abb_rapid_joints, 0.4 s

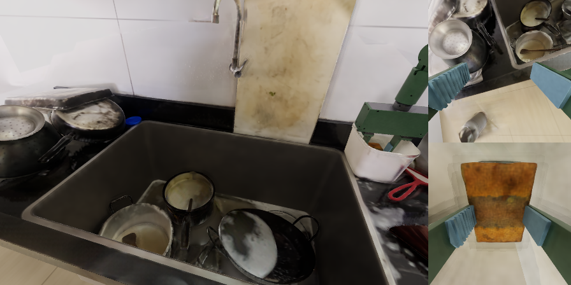R joints 41 64 -63 -66 139 70 25, 637 -490 396, 9 -3 -100, -22 -98 1, 61. L joints -22 34 -47 -125 -108 124 -33, 419 466 553, 55 0 -83, -52 -78 -34, 86. Torso joints 539. Base. Camera 136 -2 760, 83 -1 -56, 0 -100 1
T_ROB_R: MoveAbsJ [40.6,63.7,-63.0,-66.0,138.9,70.3,25.0], vmax, fine, tool0;
T_ROB_R: g_MoveTo 60.6;
T_ROB_L: MoveAbsJ [-22.5,33.6,-46.9,-124.7,-108.3,123.8,-32.8], vmax, fine, tool0;
T_ROB_L: g_MoveTo 85.8;
Set_torso [538.9];
Set_base [0.0,0.0,0.0];

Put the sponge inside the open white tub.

T_ROB_R: MoveAbsJ [40.6,63.7,-62.9,-65.9,138.8,70.3,25.0], vmax, fine, tool0;
T_ROB_R: g_MoveTo 82.4;
Set_base [-0.1,-0.1,0.0];
